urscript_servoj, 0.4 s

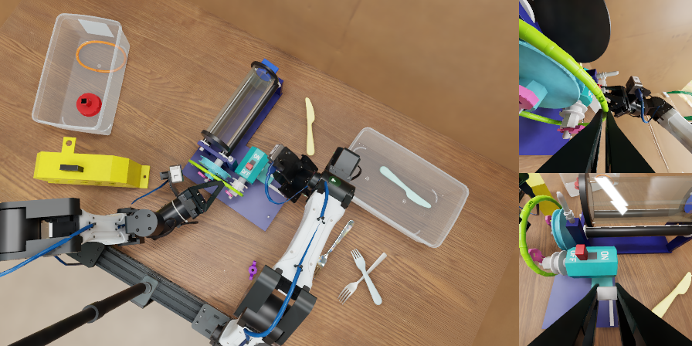R joints -1 119 94 -59 -47 -85, 420 -143 119, 8 73 -68, 99 -10 0, 22. L joints -54 108 27 83 -27 -76, 312 -46 149, 89 -45 -3, -8 -22 97, 6. Camera 271 -180 959, 14 8 -99, 49 -87 0
servoj([-0.0173, 2.0827, 1.6324, -1.0221, -0.8197, -1.4782]) # right
rq_move(195) # right
servoj([-0.9370, 1.8789, 0.4716, 1.4469, -0.4664, -1.3199]) # left
rq_move(239) # left

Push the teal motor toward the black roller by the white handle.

servoj([0.0184, 2.0952, 1.6424, -0.9993, -0.8336, -1.4351]) # right
rq_move(255) # right
servoj([-0.8483, 1.9002, 0.4622, 1.4416, -0.2685, -1.3097]) # left
rq_move(255) # left
